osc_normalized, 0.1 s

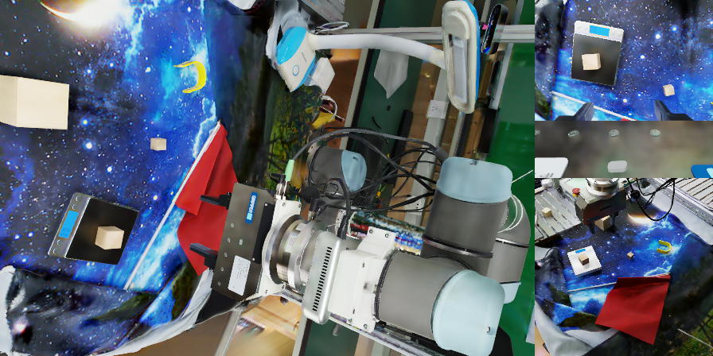R 603 87 198, 4 2 -100, -12 -99 -3, 65. Camera 991 -53 581, -81 11 -58, -59 -17 79

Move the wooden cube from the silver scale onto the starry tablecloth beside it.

[0.016, 0.024, -0.023, 0.000, 0.000, 0.000, -0.21]
